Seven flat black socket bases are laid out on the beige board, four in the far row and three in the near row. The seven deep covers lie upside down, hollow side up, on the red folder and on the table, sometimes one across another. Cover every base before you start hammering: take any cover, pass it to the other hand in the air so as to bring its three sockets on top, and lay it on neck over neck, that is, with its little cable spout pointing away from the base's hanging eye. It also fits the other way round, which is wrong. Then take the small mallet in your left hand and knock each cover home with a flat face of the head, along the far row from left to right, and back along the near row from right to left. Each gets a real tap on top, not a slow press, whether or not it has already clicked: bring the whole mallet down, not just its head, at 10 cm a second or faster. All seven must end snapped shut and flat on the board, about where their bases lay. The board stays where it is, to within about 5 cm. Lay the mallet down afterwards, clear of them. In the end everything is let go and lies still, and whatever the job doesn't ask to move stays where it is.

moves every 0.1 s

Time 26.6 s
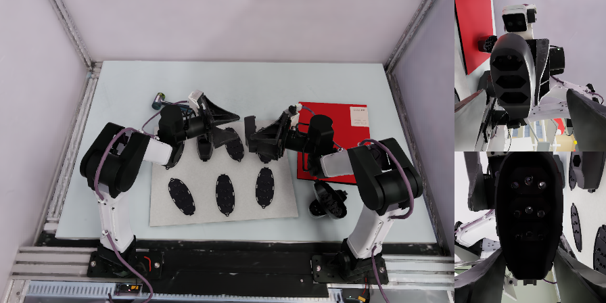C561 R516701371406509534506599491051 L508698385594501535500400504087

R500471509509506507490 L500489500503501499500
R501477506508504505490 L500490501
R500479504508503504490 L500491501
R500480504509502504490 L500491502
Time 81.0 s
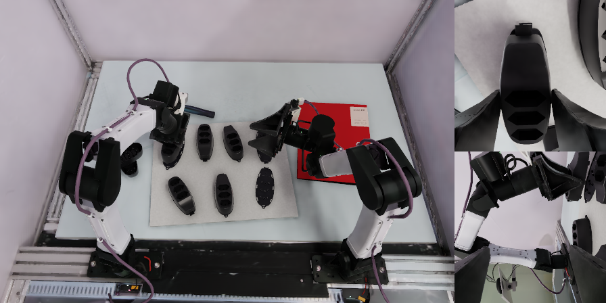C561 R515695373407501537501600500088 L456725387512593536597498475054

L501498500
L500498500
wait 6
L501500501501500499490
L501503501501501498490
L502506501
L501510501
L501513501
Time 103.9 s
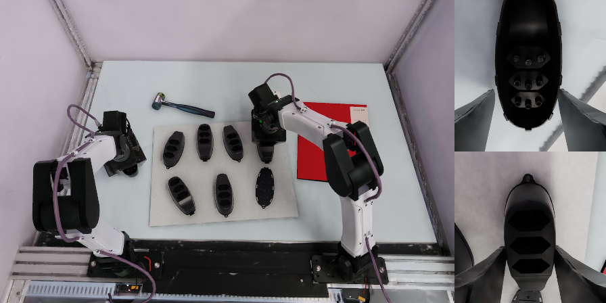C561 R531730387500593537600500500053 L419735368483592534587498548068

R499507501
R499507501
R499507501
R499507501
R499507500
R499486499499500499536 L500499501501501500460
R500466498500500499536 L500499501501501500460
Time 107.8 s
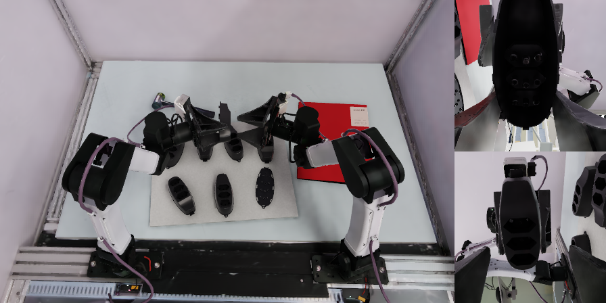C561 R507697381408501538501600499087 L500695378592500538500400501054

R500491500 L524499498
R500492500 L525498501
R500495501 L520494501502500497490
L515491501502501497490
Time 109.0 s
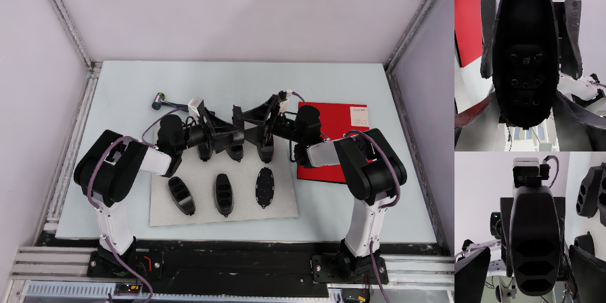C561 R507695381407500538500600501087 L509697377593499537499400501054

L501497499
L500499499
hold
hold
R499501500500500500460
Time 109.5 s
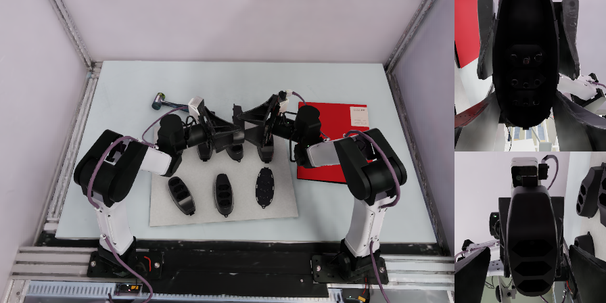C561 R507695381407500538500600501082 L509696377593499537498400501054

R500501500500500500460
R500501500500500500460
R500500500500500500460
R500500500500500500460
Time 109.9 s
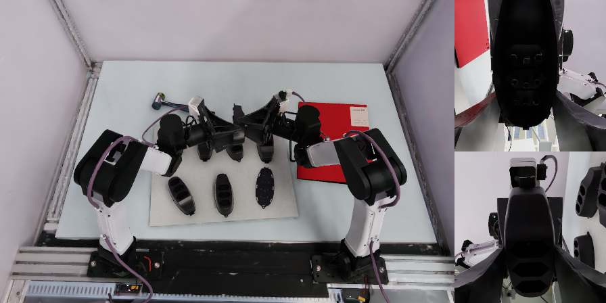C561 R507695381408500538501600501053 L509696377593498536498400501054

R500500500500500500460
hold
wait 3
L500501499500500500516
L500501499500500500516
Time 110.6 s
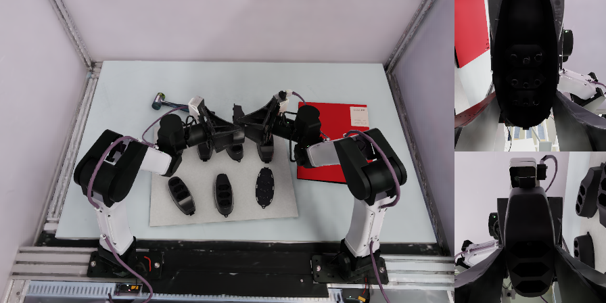C561 R507695381408500538501600501053 L509696377593498536498400501060

L500501499500500500515
hold
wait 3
R508495500501499500490 L489502498499500501500
R516490501503499500490 L478502495498500502500
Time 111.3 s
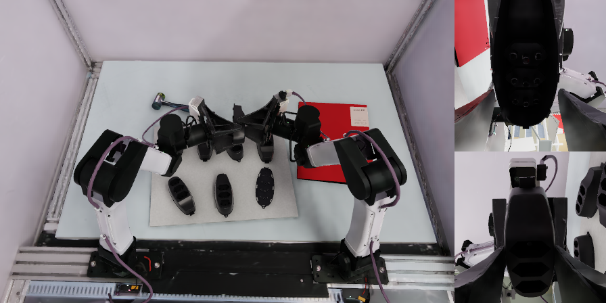C561 R508695381408500538501600501053 L509696376594499535498400501069

R521502498500500494490 L465514501492497507500
R524515494497500487490 L454523507486493511500
R524525483495501476490 L444521525482485516500
R524534474493502466490 L439521537478480521500
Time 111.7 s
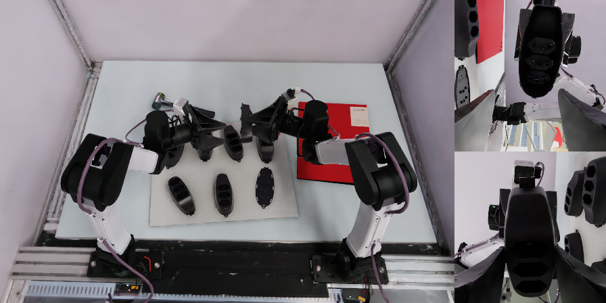C561 R514696382409511540512599499053 L495701381589512543507401514069

R522536463494502457490 L435525542472476525500
R521537457494501450490 L434526546470473528500
R525540455493502445490 L432537543465472530500
R528539454493502443490 L431549538460472530500
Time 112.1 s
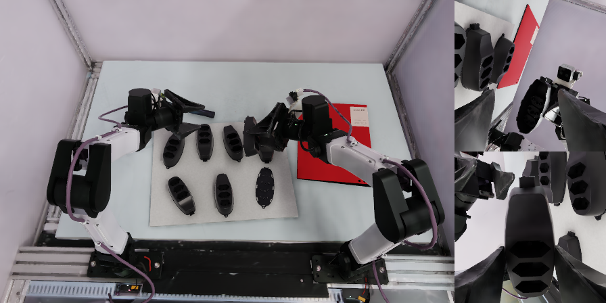C561 R517700373422546542549587496053 L477704398570542558522410539069

R536540455493504441490 L430548536460471530500
R542539456492506440490 L428549535460471530500
R542540458492506440490 L430545532461471529500
R542538460492507441490 L432537532464471527500
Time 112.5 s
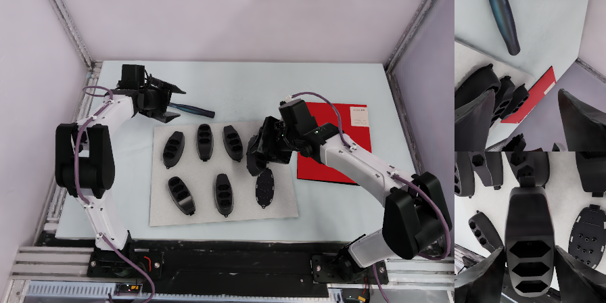C561 R522707361455580541585552491053 L459711415539573556527433569069

R539533464494507446490 L442533531471475522500
R535530469496506450490 L451534527477479518500
R531534474497505460490 L465535520486485511500
R528537477497504468490 L476533517493490507500
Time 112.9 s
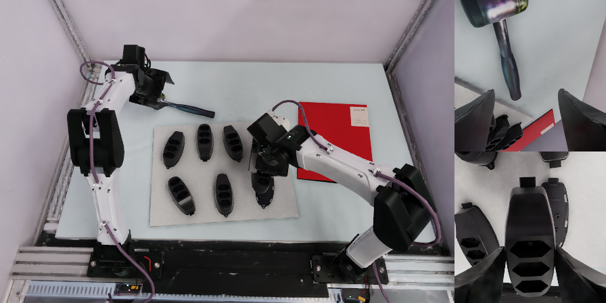C561 R525714352491592538599514490053 L449718427518586549525448582069

R520534488499503481490 L484528505494494504500
R512532496501502490490 L488522499494496502500
R513525497500502493490 L489512500496496502500
R512518496500501494490 L490506500498497501500
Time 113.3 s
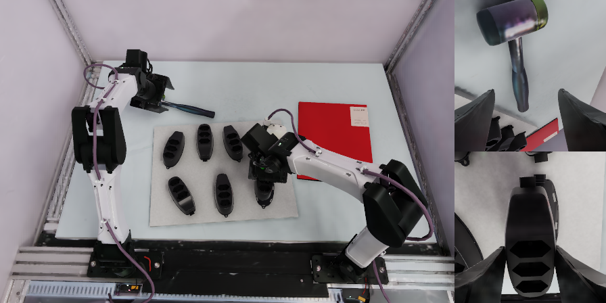C561 R527720350498593538599506490053 L448724427516588545525452584069

R510512496499501494490 L490505500498497501500
R511512495499501494490 L490505500498497501500
R512512494498501494490 L490505500498497501500
R512512494498501494490 L490505500498497501500
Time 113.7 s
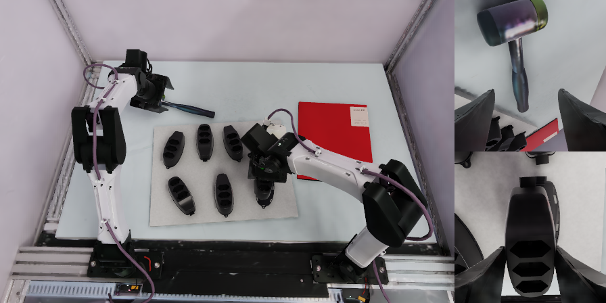C561 R527720351498592538599506490053 L447724427516588545525452584069

R511512494498501494490 L491505500498497501500
R511512494498501494490 L494504499498498501500
R510511495499501494490 L498503499
R508508496499501495490
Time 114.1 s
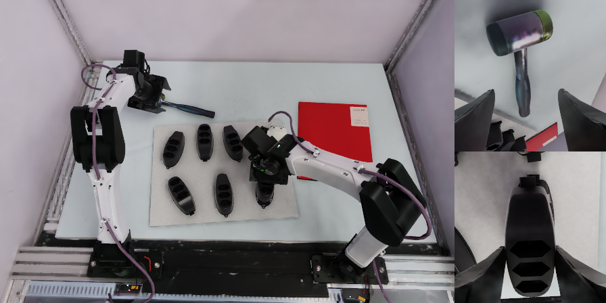C561 R529723350502593538599502489053 L445725427514589544524453585069

R505503497
R503500499
R502499499
R502500498
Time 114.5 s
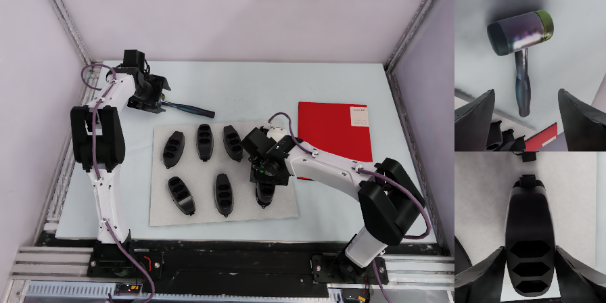C561 R529723350504593538599501489053 L445725427514589544523454586069

hold
hold
hold
hold
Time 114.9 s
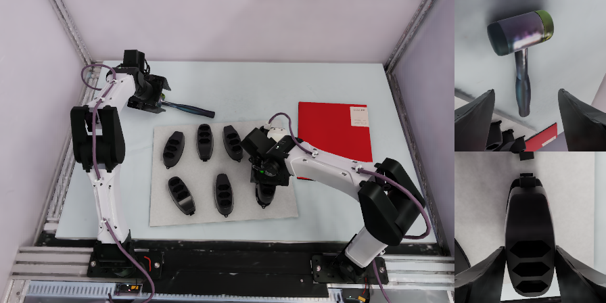C561 R530723349504593537599500488053 L445725427514589544523454586069

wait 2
R495497504501501501490
R490495509502502502490
R492502507501502501490
R495509505501502500490
R497512503
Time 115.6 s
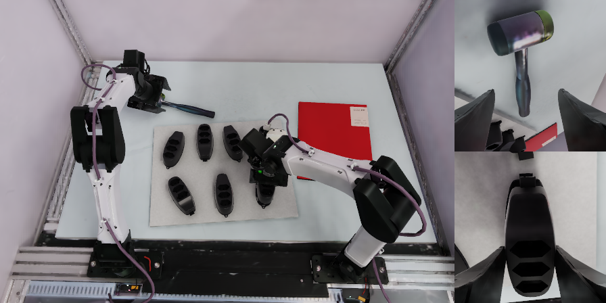C561 R529725349506593536599499487053 L445725427514589544523454586069

R498513503501501500490
R497515503
R496516505
R495514505
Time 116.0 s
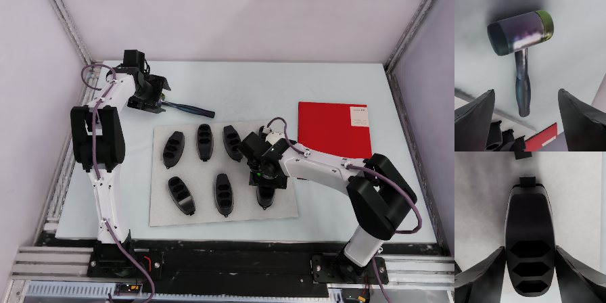C561 R530729349508593535599497486053 L445725427514589544523454586069

R496513504
R496511504
R496509504
R496507504
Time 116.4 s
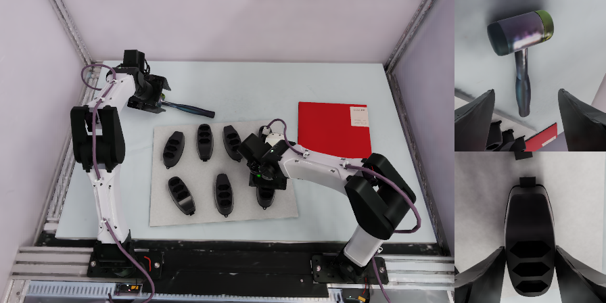C561 R530730349507593536599497486053 L445725427514589544523454586069

R496507504
R496507504
R496507504
R497507504
R497507504
R496507504
R497507504
R496507504
R497507504
R497507504
R497488503501500502536 L502500503501500499466
R498468503502500502536 L504500505502500499466
R496470504502500502533 L507502509502501498476
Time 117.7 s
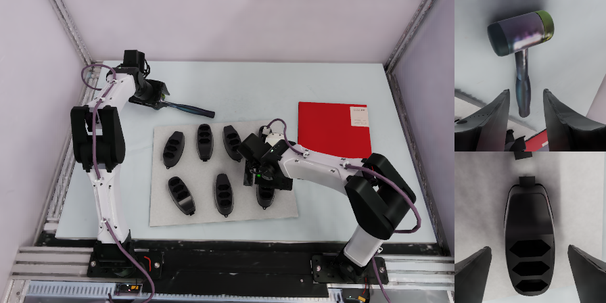C561 R530729349508593535599497486086 L445726427514589544523454586035

R494472507503500504500 L509503513503501498500
R498473503502500502500 L510509513503501498500
R504472498500500500500 L511514509502502498500
R510457502500499499500 L510516507501501499500
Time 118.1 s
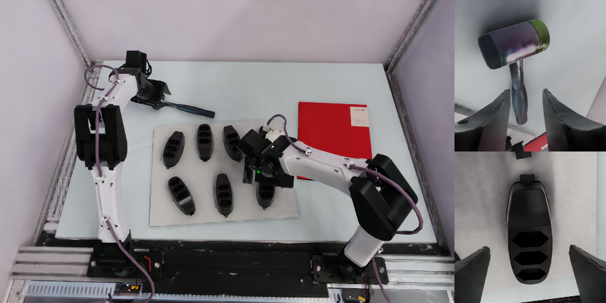C561 R530725349509593534599496486088 L446729430514588545523453585035

R515443506501498499500 L509518506
R524446511504495501500 L506517505
R535457513505493501500 L504515505500500499500
R549467517508491502500 L501513503
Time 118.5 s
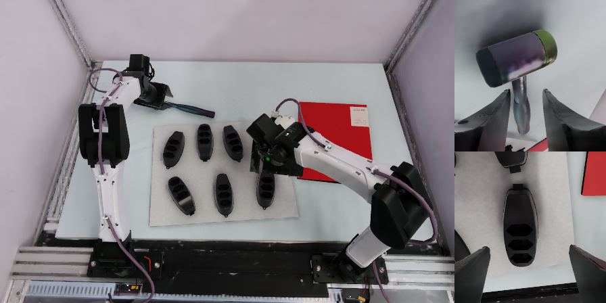C561 R536712353507592539599498487088 L446734431514589544523454585035

R557474521510488502500 L499513500498499500500
R563477524511487502500 L499508500
R563475528512486502500 L499503501
R563475529513485502500
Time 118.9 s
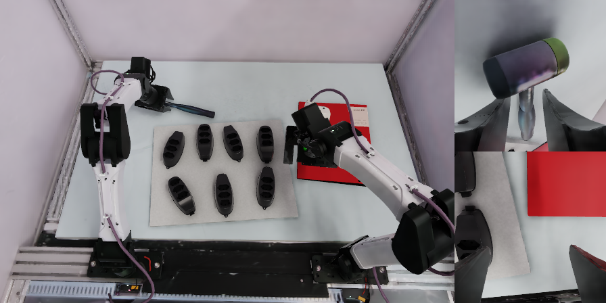C561 R559707358506589546599499489088 L446736431514589543523455586035

R562476529513485502500
R563473530514485502500
R561468533516485502500
R555474532514486501500
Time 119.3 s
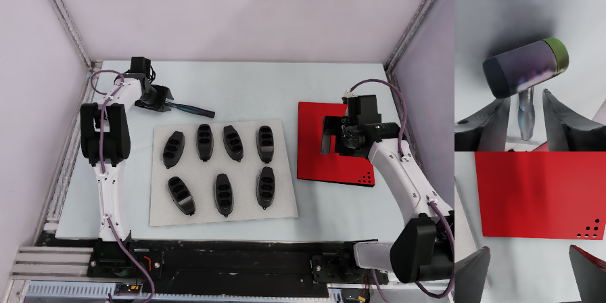C561 R583703365505585552600500490088 L446736431514589543523455586035

R549479530512487501500
R534480524511489501500
R524480518511492501500
R510479514510493500500
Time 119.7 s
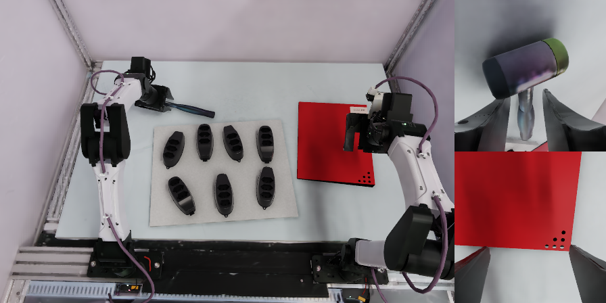C561 R596703367504584555600501492088 L446736431514589543523455586035

R501479513510493500500
R498479513509494500500
R498480513509495501500
R498480513509495501500
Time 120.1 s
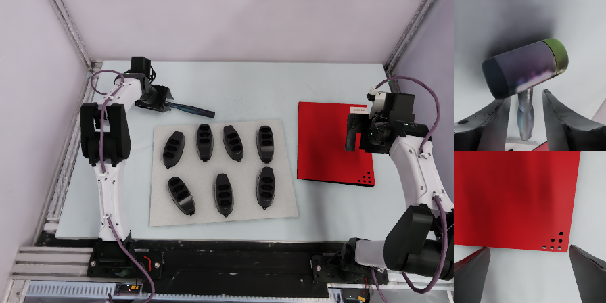C561 R596703367503583555600500494088 L446736431514589543523455586035

R498479513509495501500
R498481512509496501500
R499484509507498500500
R500491505504499500500
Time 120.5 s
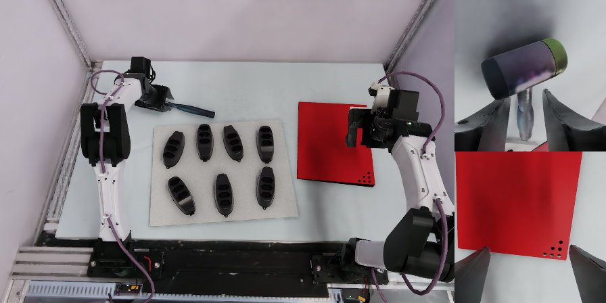C561 R596698370500579561600501498088 L446736431514589543523455586035

R500496502
hold
R501502499
R501503498
R501503498
R500503498
R500503499
R500503499
R500503499
R500503499
R500503499
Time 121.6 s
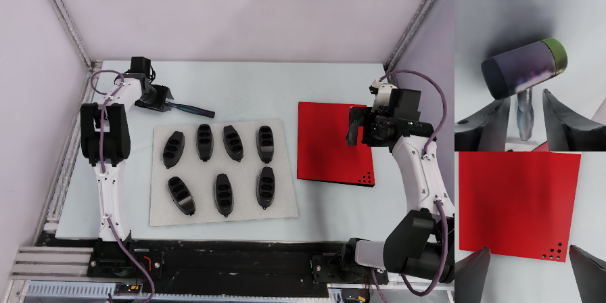C561 R596697371500578562600501498088 L446736431514589543523455586035

R500503499 L500500500500500500466
R500503499 L500500500500500500466
R500503499 L500500500500500500478
R500502499 L500500500500500500486
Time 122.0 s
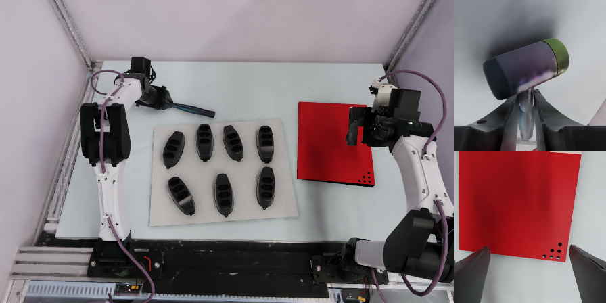C561 R596697371500578562600501498088 L446736431514589543523455586016

R500502499 L500500500500500500486
R500502499 L500500500501500500486
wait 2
L500486495499500500490
L500473491
L500459488496500500490
L499445484494500500490
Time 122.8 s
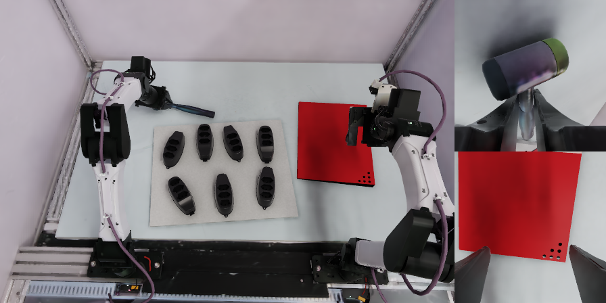C561 R596698371500579562600501498088 L446735429513591540523458588016

L500432484493502501490
L501425487495504501490
L501419486499513505490
L500422481500522509490
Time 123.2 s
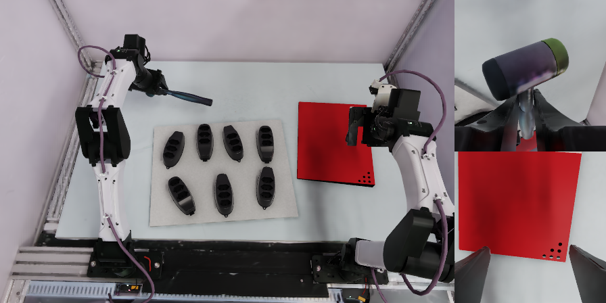C561 R596698371500579562600501498088 L445714430511591540527459587016

L500439472502535516490
L501455466502546522490
L503469454501554528490
L504467450503560532490
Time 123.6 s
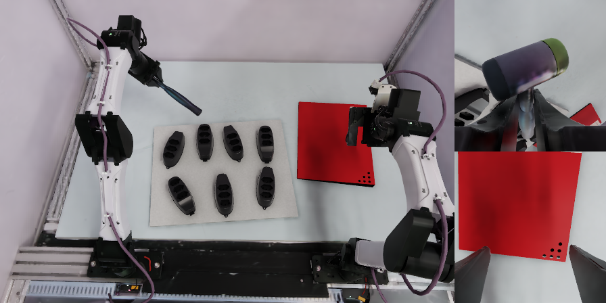C561 R596698371500579562600501498088 L443702425508592539565466568016

L504465457507562534490
L502454462512562534490
L499445468516560535490
L497444472519559536490
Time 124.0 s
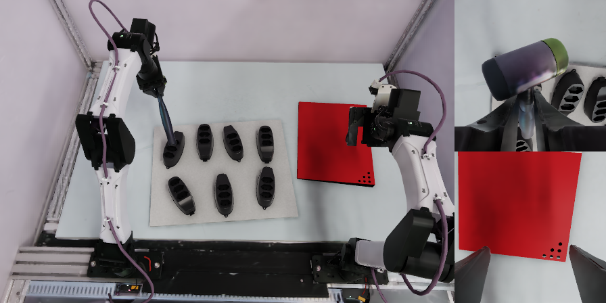C561 R596698371500579562600501498088 L445700415503593537598490519016

L496452475521555540490
L496460478523553543490
L496468479525550546490
L496470483527548548490
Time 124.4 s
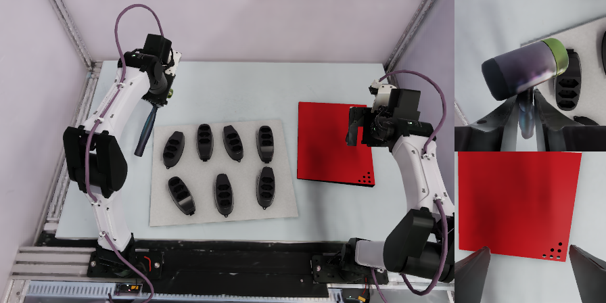C561 R596698371500579562600501498088 L447697403494588548591525467016

L496470486530547548490
L497468488531546548490
L497468488532546547490
L499467488533545547490
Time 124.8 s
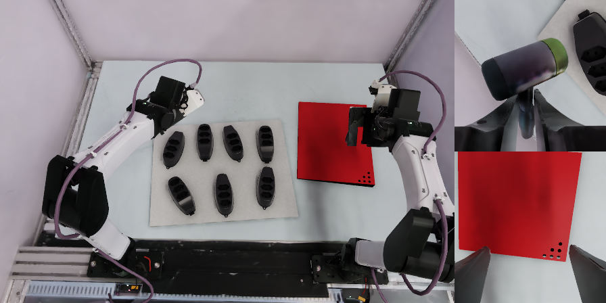C561 R596698371500579562600501498088 L448701392491575566548561438016

L499470488532541543490
L501472489530537539490
L502478495526529528490
L503484498522522520490
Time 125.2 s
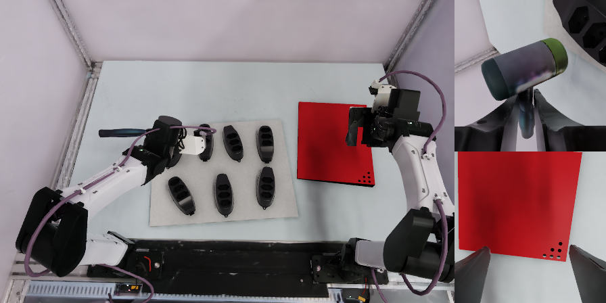C561 R596698371500579561600502498088 L448705383497562579501579438016

L501487503517512512490
L499489504513505507490
L501482506511502503490
L501478508511501501490
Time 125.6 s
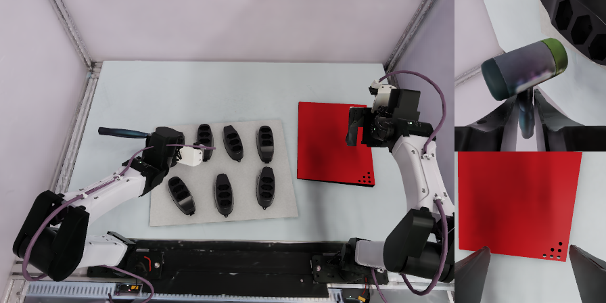C561 R596698371500579561600502498088 L447708382498559581491580441016

L501479507510500501490
L501480506510500501490
L500480506509500501490
L500481505509500501490
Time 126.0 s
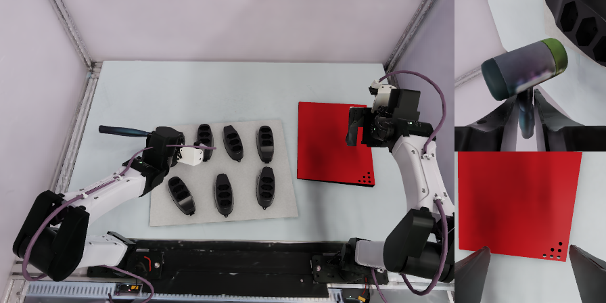C561 R596698371500579561600502498088 L448707383499557582490582443016

L499483504508499501490
L499485503507499500490
L499488502505499500490
L499493501
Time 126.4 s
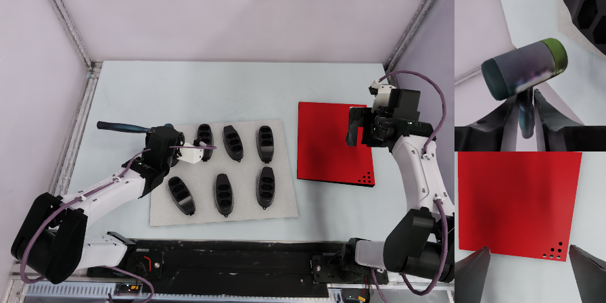C561 R596698371500579561600502498088 L448703384498552586490585448016

L500498500
hold
L501503499
L501503499
L500503499
L500503499
L500503499
L500503499
L500502500
L500502500
L503511511
L505519523
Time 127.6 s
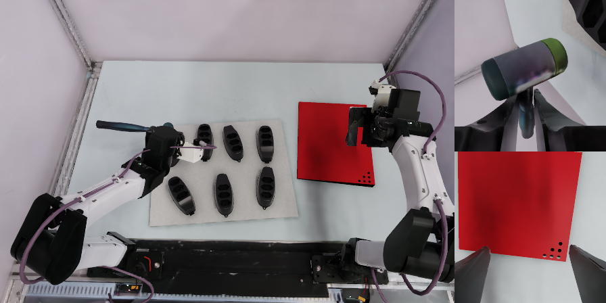C561 R596698371500579561600502498088 L448704385498551586490585449016

L505543512
L505559496
L502541491504501498490
L501519496505500497490
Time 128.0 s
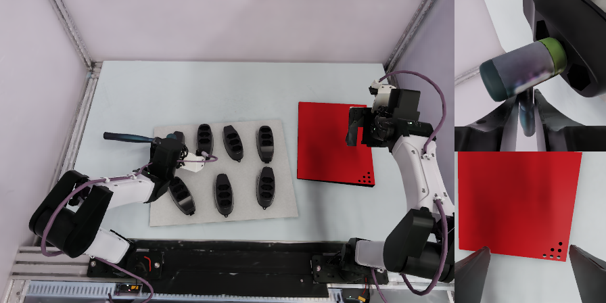C561 R596698371500579561600502498088 L448718384497551586490585449016

L504485503
L504463504
L512458509
L521456516
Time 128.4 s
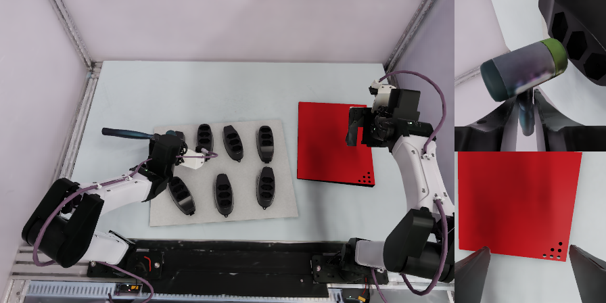C561 R596698371500579561600502498088 L449710385498551586490586450016

L536469525
L544486527
L549501531496498501490
L550505533496497501490
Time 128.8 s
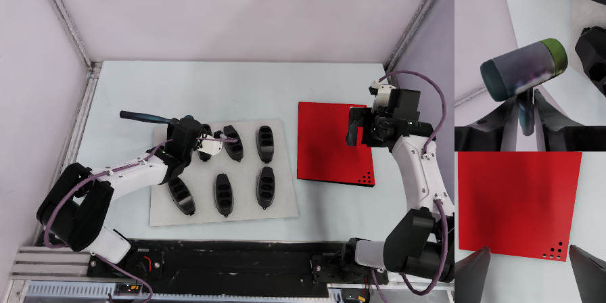C561 R596698371500579561600502498088 L464705393502551586488586450016

L539507529498496500490
L530508524500495500490
L514529504501495500490
L504550487501495500490
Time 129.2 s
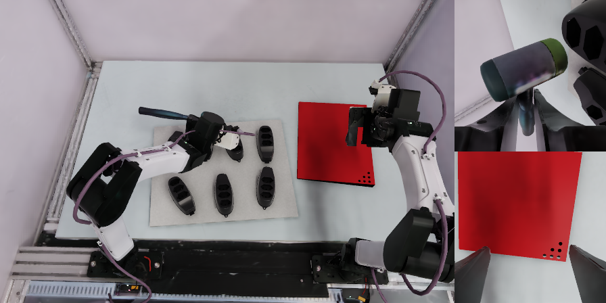C561 R596698371500579561600502498088 L475711398501553585487584448016

L499543485501495499490
L496529490501495499490
L497485502503496498490
L497463503
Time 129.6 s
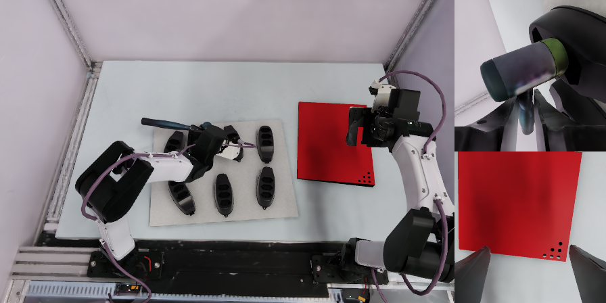C561 R596698371500579561600502498088 L475717395500552585488585448016

L509457502
L522452503
L546460503502497498490
L561476499500497499490
